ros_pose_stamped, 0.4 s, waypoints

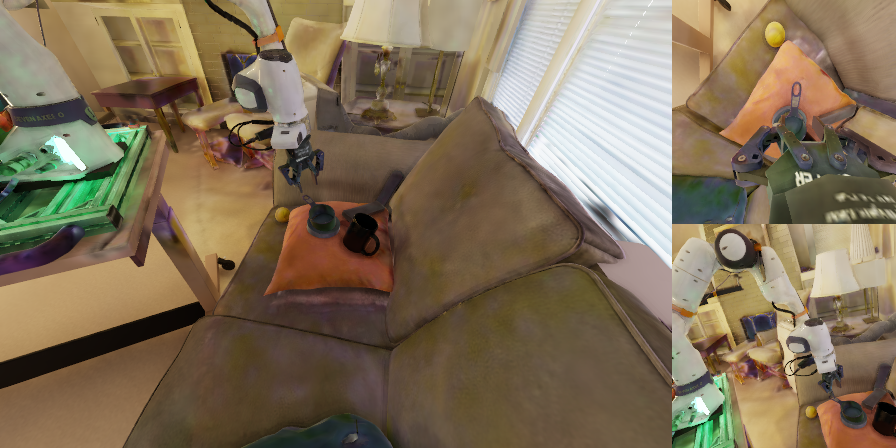R 514 -117 260, 13 3 -99, 97 22 14, 53. Camera 355 -744 685, 28 68 -68, 93 -37 1
pose: {position: {x: 0.5136, y: -0.1168, z: 0.2595}, orientation: {x: 0.621, y: 0.781, z: 0.052, w: 0.043}}
gripper: {position: 0.0528}

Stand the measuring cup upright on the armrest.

pose: {position: {x: 0.5186, y: -0.1067, z: 0.2501}, orientation: {x: 0.644, y: 0.762, z: 0.055, w: 0.047}}
gripper: {position: 0.0534}
